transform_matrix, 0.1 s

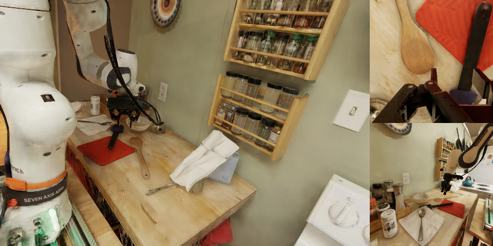R 374 253 106, 13 13 -98, -82 57 -4, 51. Camera -83 -518 522, 69 62 -37, 71 -68 19
matrix: -0.555 -0.821 0.132 0.374 -0.812 0.569 0.128 0.253 -0.180 -0.036 -0.983 0.106; gripper: 0.051

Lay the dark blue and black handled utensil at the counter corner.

matrix: -0.593 -0.802 0.077 0.348 -0.794 0.598 0.114 0.297 -0.138 0.006 -0.990 0.080; gripper: 0.052
